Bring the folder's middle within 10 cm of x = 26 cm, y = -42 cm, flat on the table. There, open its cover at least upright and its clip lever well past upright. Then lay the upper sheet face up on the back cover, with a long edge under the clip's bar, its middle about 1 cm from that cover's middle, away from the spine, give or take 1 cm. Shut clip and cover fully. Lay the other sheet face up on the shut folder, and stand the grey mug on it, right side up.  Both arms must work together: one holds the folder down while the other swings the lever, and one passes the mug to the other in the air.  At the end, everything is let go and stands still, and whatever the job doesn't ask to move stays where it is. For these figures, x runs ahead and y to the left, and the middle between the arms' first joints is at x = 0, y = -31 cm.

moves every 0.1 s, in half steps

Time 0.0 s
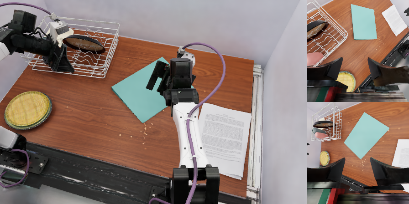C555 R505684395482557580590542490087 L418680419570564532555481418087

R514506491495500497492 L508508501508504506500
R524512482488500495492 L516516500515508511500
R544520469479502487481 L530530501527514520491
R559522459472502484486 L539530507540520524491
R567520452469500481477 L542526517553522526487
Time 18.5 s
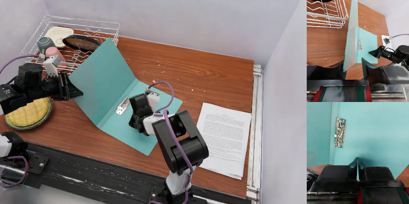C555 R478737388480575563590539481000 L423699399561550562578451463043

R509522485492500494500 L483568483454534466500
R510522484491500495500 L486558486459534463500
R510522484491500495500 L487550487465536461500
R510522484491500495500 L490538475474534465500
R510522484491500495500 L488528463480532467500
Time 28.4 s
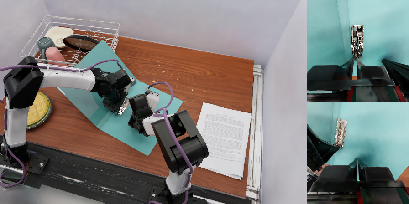C555 R478737388481574564590539482000 L457737402517594529586501449008

R510522481488500495500 L503496495
R510522481488500495500 L503496495
R510522481489500496500 L505496496
R510522481488500495500 L503496495
R510522481488500495500 L503496495
R512522483488500495500 L505496496
R510522481488500495500 L503496497
R510522481488500495500 L503496497
R510522481488500495500 L502496499
R510522481488500495500 L502496499
R510522481488500495500 L502496499
R512522483488500495500 L502496499
R510522481489500496500 L502496499
R510522481488500495500 L501496502
R512522483488500495500 L501496502
R510522481488500495500 L501496502
R510522481488500495500 L503496500
R510522481488500495500 L503496500
R510522481488500495500 L503496500
R512522483488500495500 L503496500
R510522481488500495500 L501496502
R510522481488500495500 L501496502
R510522481488500495500
R510522481488500495500
R510522481488500495500 L501488502502500499507
R510522481488500495500 L501480502
R510522481488500495500 L502468506
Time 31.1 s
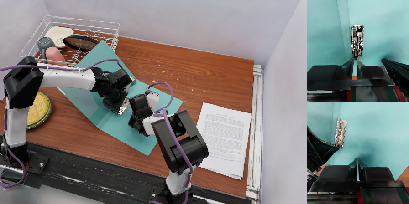C555 R478737388481574564590539481000 L457736402516594529586501448008

R510522481488500495500 L503456510
R512522483488500495500 L507450515
R510522481488500495500 L511446517
R510522481488500495500 L516448523
R510522481489500493500 L517450527
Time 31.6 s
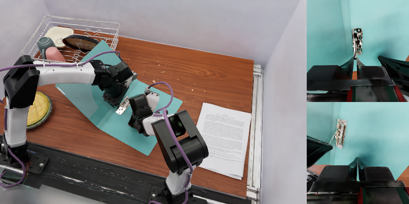C555 R478737388481574564590539481000 L458728405516594529585502448008

R510522481489500493500 L521458532
R510522481489500493500 L522470533
R513522481489500493500 L525482536
R513522481489500493500 L527486540
R513522481489498493500 L533488546503498495500
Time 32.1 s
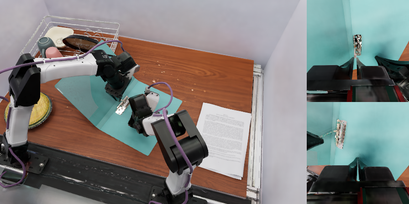C555 R477737388481574564590539481000 L461722409515595527585502447008

R513522481489500493500 L538490552505498493500
R513522481488498495500 L540494558506496492500
R513522481488500495500 L544500562508496491500
R513522481489500493500 L546508566510496490500
R512522480489498493500 L548514567510496490500
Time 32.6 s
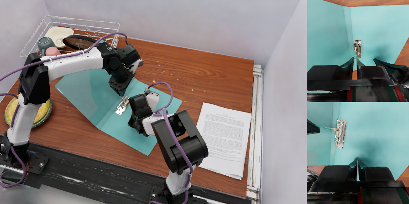C555 R477737388481574564590539481000 L464720415514596525585502447008

R513522481488498495500 L549524566511496491500
R513522481488498495500 L548530564511496491500
R513522481489500493500 L544538560511498491500
R512522480489498493500 L540540552510498490500
R513522481489498493500 L537542548508498491500
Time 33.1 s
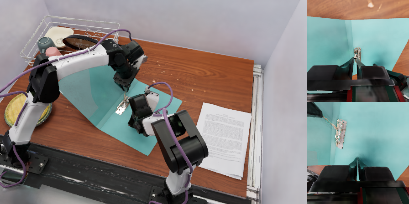C555 R477737388481574564590539481000 L468722421515595527585502447008

R513522481488500495500 L532540541509496492500
R513522481488500495500 L530542540508496494500
R513522481489498493500 L531542537508496494500
R513522481489498493500 L531544537508496494500
R513522481488500495500 L529546535508496494500
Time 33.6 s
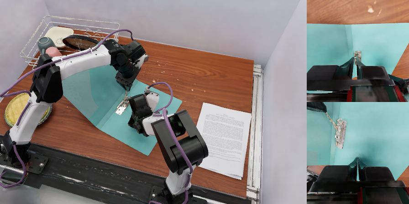C555 R477737388481574564590539481000 L469724424515595528585501447008

R513522481488500495500 L528548534508498494500
R513522481489498493500 L525544531506498495500
R513522481489498493500 L524540527506498495500
R513522481489498493500 L523538525506496495500
R513522481488500495500 L522536523506496495500
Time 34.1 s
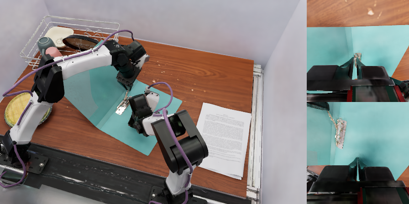C555 R477737388481574564590539481000 L470725425516595528585501447008

R513522481489500493500 L521536522506496495500
R513522481489498493500 L521536522506496495500
R513522481488500495500 L521534522506496495500
R513522481489500493500 L518528516503498495500
R513522481489498493500 L512514508
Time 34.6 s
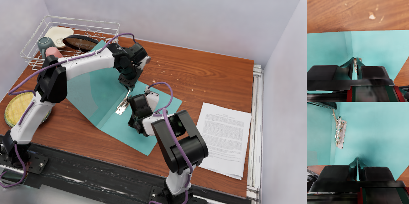C555 R477737388481574564590539481000 L472730428516594530585502448008

R513522481488498495500 L507500502
R513522481488498495500 L503492500
R513522481489498493500 L504490499
R512522480489498493500 L503488500
R512522480488498495500 L503488497
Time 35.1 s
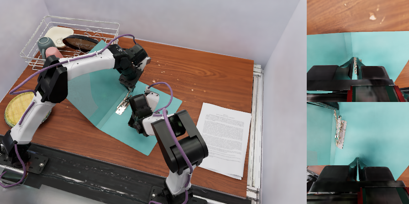C555 R477737388481574564590539481000 L472731428516594530585502448008

R513522481488500495500 L503488500
R513522481489498493500 L503488497
R513522481489500493500 L502488499
R513522481489500493500 L503488497
R513522481489498493500 L503488497
R513522481488498495500 L503488497
R513522481488500495500 L502488499
R513522481488498495500 L501490502
R513522481489498493500 L501488502
R513522481489498493500 L501490502
R512522480488498495500 L500490500
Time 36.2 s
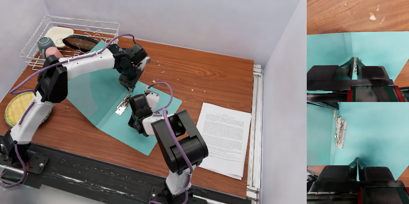C555 R477737388481574564590539481000 L472731428517594530586501448008

R513522481488500495500 L501490502502500499515
R513522481489500493500 L501490502502500499515
R513522481489498493500 L500492503503500500512
R513522481488498495500 L497498505
R513522481488500495500 L494504505504498505500
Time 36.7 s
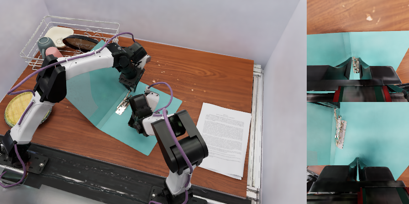C555 R477737388481574564590539481000 L473729428520594529585498448023

R513522481489498493500 L494506505504498505500
R513522481489498493500 L494506505504498505500
R515504474486500493500 L494486505505502503500
R517488468486500493500 L497464503506504501500
R526462453484500490500 L490438498507510496500
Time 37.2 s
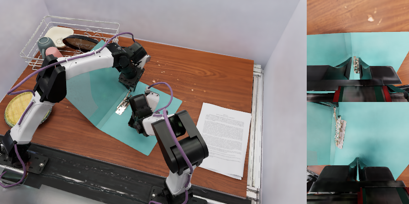C555 R478737387482576563590538480000 L473729429519593530586499449023

R531436443485500489500 L483412496511514494500
R545430442487500487514 L463400486512518493500
R550424454494500489508 L444406479511520494500
R550434466496500493507 L440436477507520496500
R560450466495500491500 L443452482506520495500
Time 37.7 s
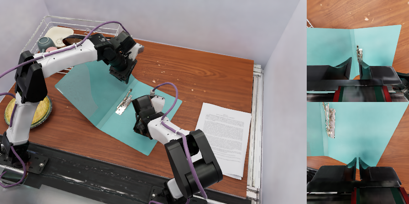C555 R486730375488583555593529476006 L466710425527589536581499442023

R573458466494500489505 L441464489508520494500
R576462460494498489506 L436466488508520494500
R580468452493496488511 L436456488509522492500
R579476445491494489507 L441446489511522488500
R577482439488494489505 L446446488511524488500
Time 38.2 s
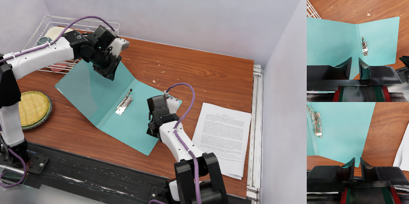C555 R502726369498586552594520471018 L453699421533586539576500436023

R576484438487492490507 L443452485510524490500
R574482439487492490507 L443456485508524491500
R571484439488492492505 L443462485506524492500
R571484439488490492507 L442462483508524494500
R568486438488490492506 L442464480506524495500
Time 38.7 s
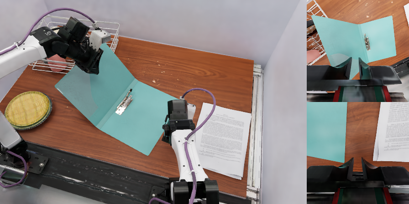C555 R518725359507589545594510467028 L440687419543579543571500429023

R564484442488488492505 L445468478505524496500
R541486456492488496500 L461484481499522498500
R532486463493486498507 L478508482494518502500
R524486472496486498507 L493528485489514506500
R527484476499490498505 L501538489488512507500
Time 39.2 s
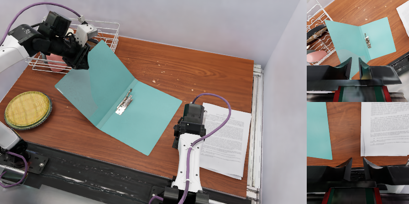C555 R528725351511592537594502467037 L434679417549575545566501425023

R520482481502490499500 L501536492488510507500
R517480486503492500500 L502534493489508506500
R512482490503492500500 L501534494489508506500
R509482492504492502500 L502532496489506506500
R509482495506492501500 L500528500491504505500
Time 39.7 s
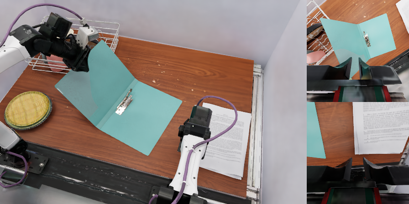C555 R533725347513593534595499468037 L434681416550577541563500423023

R509480495507494502500 L501520502495502504500
R509480498507494502500 L500510500
R503480500507494502500
R498480504507494502500 L501494502
R495480507508494504500 L501494502
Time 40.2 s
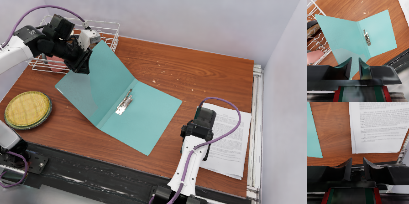C555 R535724346514593533595497468037 L434684416548579538563499422023

R494480508508494504500 L501494502
R495480509508496504500 L501494502
R495480509511496504500 L501494502
R496480511510498502500 L501494502
R499480511508498501500 L501494502
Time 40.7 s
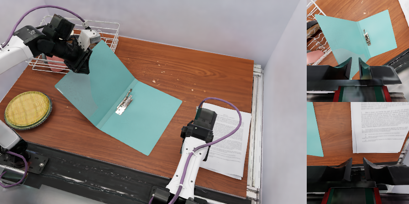C555 R534724346512593535595499470037 L434684416548579538563499422023

R500486510 L501494502
R501490507 L501494502
R500498503 L501496502
L501494502
L501496502
L501494502
L501496502
L500496503
L500496503
L500496503
L501496502
L501496502
L501496502
L500496500
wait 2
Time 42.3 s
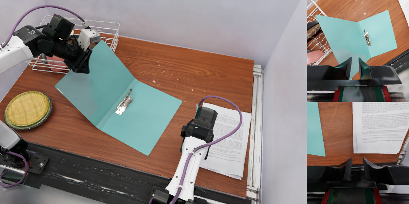C555 R534722347511592537596500470037 L434684416548578539563500422023

hold
hold
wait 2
R508512509
R514526517
R520544525501498502500
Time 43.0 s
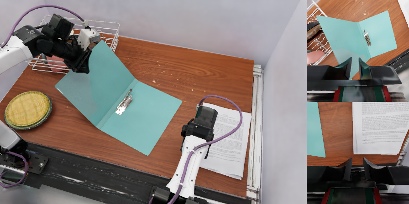C555 R535723348512592537595500470037 L434683416549578539563500422023

R522556526
R517554517
R507548512503492500500
R503540510506492498500
R501536504504494499500
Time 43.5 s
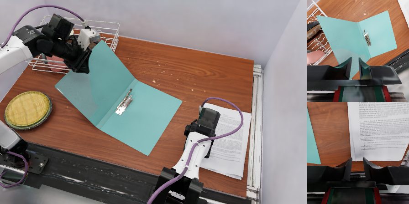C555 R538731351512592537595500470037 L434683416549578539563500422023

R499536498
R497532500
R497530497
R495532494
R495530494
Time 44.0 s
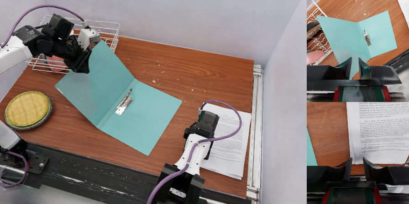C555 R538735352512592538595500470037 L434683416549578539563500422023

R495532494
R495530494
R495528494
R495522494
R494518492
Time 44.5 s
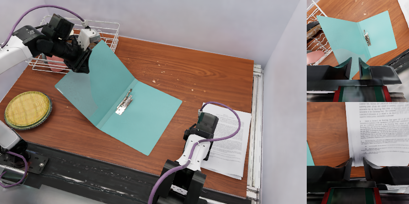C555 R538737352512592538595500470037 L434683416549578539563500422023

R494516489498496501463
R494516489497496503463
R493516488497496503476
R493514488497496503492
R494512489497496503492
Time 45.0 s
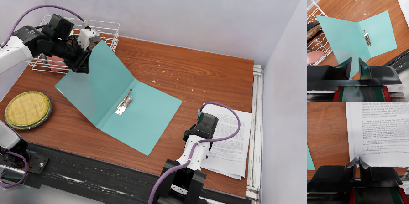C555 R538738352512592538596500470008 L434683416549578539563500422023

R494510489497496503492
R494510489
R494510489
R494508489
R494508489
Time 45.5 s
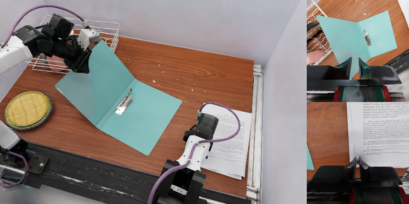C555 R538738352511591539596500472008 L434683416549578539563500422023

R494508489
R494508489
R494508489
R494508489
R494508489
R494508489
R494508489
R494508489
R490498490
R484488493
R472472497496504501493
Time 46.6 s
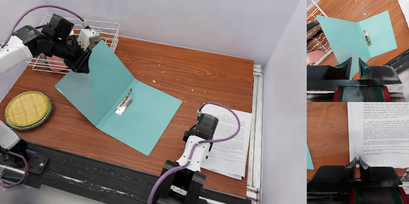C555 R538738352511591539596500473008 L434683416549578539563500422023

R463458502494508502493
R445452515496514501493
R440448528500524500493
R432454538502532496493
R430462537502540496493
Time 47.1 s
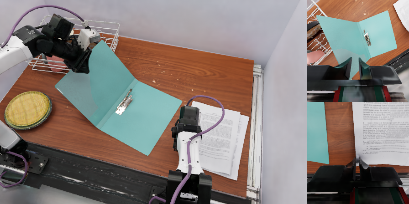C555 R524733355509593536596502473008 L434683416549578539563500422023

R447468533502542496493
R448470535503544495493
R448468540505546493493
R452470539505540493493
R445470543508540494493
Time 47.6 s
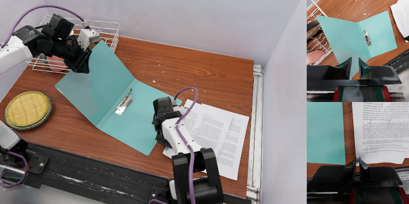C555 R511731360514594532591500459008 L434683416549578539563500422023

R443470541508542494493
R449470539508536494493
R442474540508532494493
R441478538509530492493
R447480533508524491493
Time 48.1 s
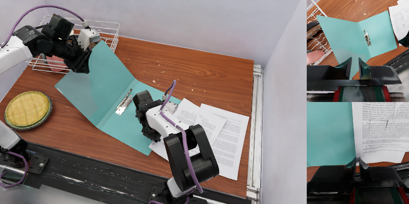C555 R498730365519594529585500447008 L434683416549578539563500422023

R440484537509516492493
R438486538509514492493
R445486537509510492493
R437490537509506492493
R434492536509504492493
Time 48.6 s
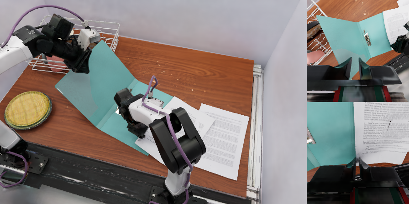C555 R485732370519594529584500445008 L434683416549578539563500422023

R443490534509502492493
R435492538508500494493
R440492537509500492493
R451488535509502492493
R453490531509500492493
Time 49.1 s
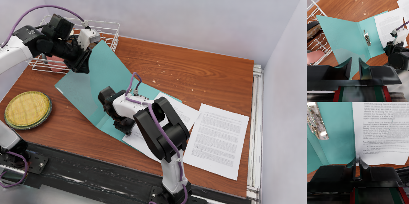C555 R472734374518594530586500448008 L434683416549578539563500422023

R463488528509500492493
R465488529509500492493
R473488524509500492493
R479488522509502492493
R484486521509502492493
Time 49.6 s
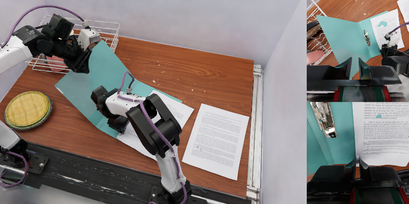C555 R466735377518594530587500450008 L434683416549578539563500422023

R484486521509502492493
R482486520506500492493
R484486518506500492493
R482486520506500492493
R486486517506500492493
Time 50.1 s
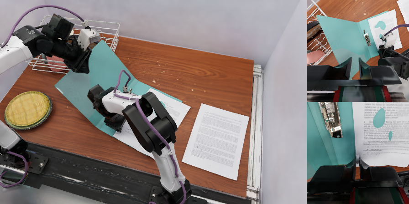C555 R462736379517594531587500451008 L434683416549578539563500422023

R490484513506500492493
R496484508506502492493
R499482508506502492493
R499482508506502492493
R499484508508502494493
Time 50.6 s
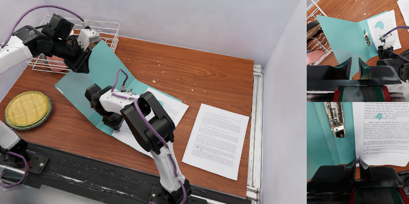C555 R461735380518593532587500451008 L434683416549578539563500422023

R504492505506502495493
R507498502
R506500501
hold
hold
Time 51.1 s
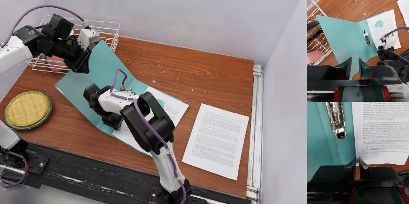C555 R461734381521592534587499450008 L434683416549578539563500422023

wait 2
R494500502
R488500507
R479502515
R471502519500498500493
R473500517
R476500512
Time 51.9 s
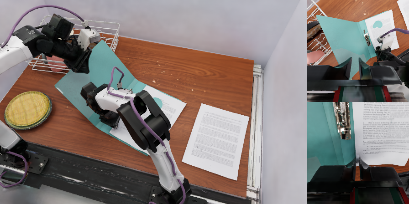C555 R458735383520592534587499451008 L434683416549578539563500422023

R481498508
R480498511
R482500510
R482500510
R484500508
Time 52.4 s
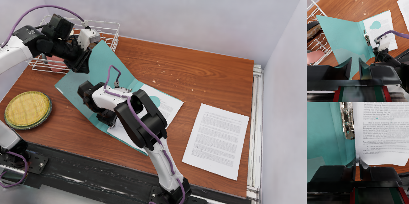C555 R455735385520592534587499451008 L434683416549578539563500422023

R487500506
R490498503
R494498499
R496498501
R494498502500500500514
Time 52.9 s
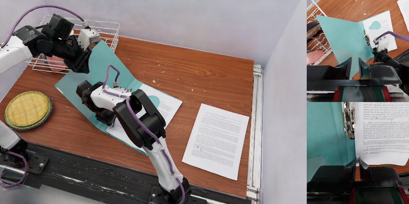C555 R454735385521592534587499451008 L434683416549578539563500422023

R494498502500500500513
R494498502500498500512
R498500501
hold
hold
